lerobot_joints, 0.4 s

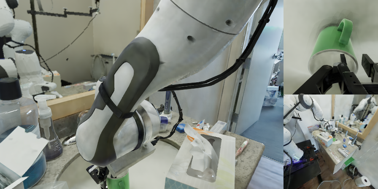R joints 35 52 -19 -102 26 157 -2, 641 169 -67, 13 -3 -99, -1 100 -3, 34. Camera 242 426 386, 68 -65 -33, -68 -73 4
{"j1.pos": 35.1, "j2.pos": 51.9, "j3.pos": -19.1, "j4.pos": -102.4, "j5.pos": 26.0, "j6.pos": 157.2, "j7.pos": -1.6, "grip.pos": 38}

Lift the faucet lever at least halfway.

{"j1.pos": 36.4, "j2.pos": 48.6, "j3.pos": -20.4, "j4.pos": -104.7, "j5.pos": 25.4, "j6.pos": 155.7, "j7.pos": -1.0, "grip.pos": 39}
